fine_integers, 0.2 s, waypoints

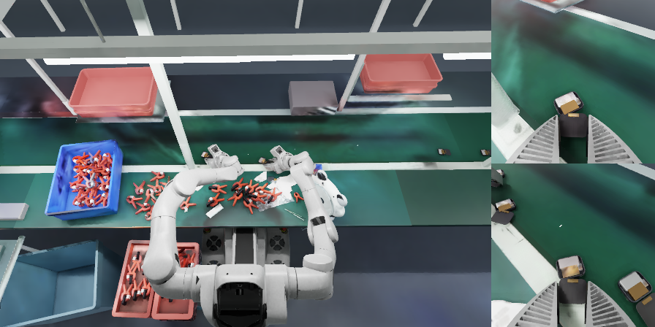R 661 -129 21, 42 43 -80, 71 -70 0, 36. L 701 196 20, 54 45 -71, 64 -77 0, 36. Camera -85 -25 1367, 49 1 -87, 0 -100 -1
66094,-12932,2116,-25567,-10650,-8531,3629,70148,19631,2034,-25223,-9199,-10461,3608

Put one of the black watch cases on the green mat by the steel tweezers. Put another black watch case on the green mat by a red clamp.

65810,-12997,4459,-25579,-10646,-8532,3273,69894,19673,4485,-25196,-9232,-10472,3361
